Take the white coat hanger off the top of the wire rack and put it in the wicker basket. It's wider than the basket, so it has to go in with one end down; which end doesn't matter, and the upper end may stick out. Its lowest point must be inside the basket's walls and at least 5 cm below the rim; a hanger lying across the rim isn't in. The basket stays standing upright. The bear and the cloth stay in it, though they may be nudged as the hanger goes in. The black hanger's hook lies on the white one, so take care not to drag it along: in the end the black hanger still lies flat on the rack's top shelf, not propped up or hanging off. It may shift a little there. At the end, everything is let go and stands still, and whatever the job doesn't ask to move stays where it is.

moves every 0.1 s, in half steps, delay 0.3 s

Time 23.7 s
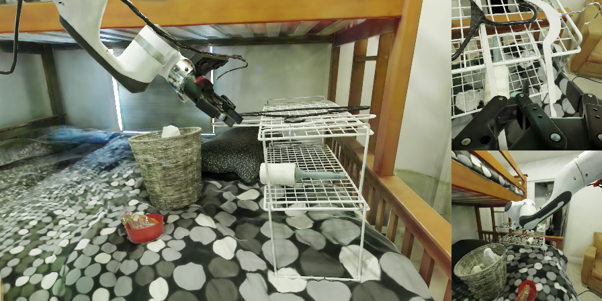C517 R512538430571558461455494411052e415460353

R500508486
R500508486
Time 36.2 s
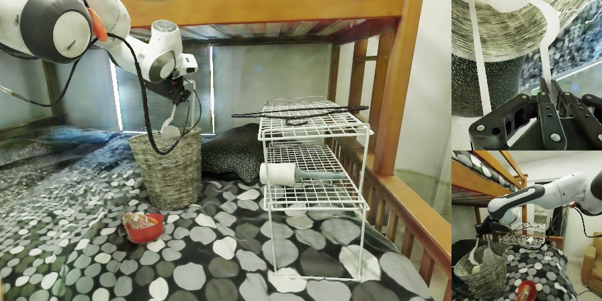C517 R454536524493572569412463529010e423479368

R498500500500500500540
R498500500500500500540
R500500500500500500540
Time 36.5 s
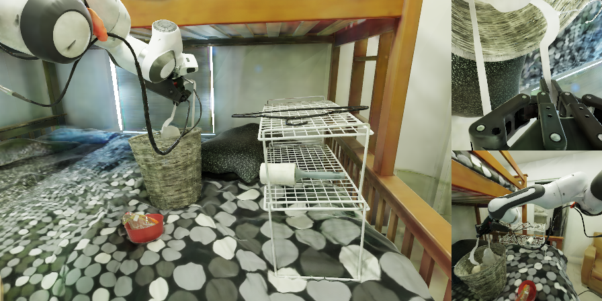C517 R454536524493572569412463529010e423479368

R500500500500500500531
R502486486500500500522
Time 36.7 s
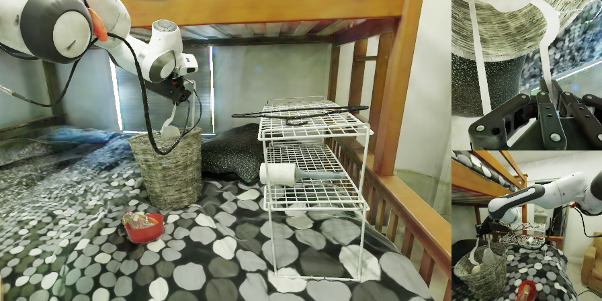C517 R454536524493572569412463529020e423479368

R501470472500500500514
R503452454500500500505
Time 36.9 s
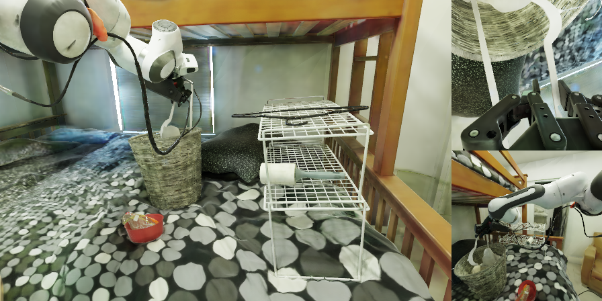C517 R454536524493572569412463529037e423479368

R504438436
R502432416
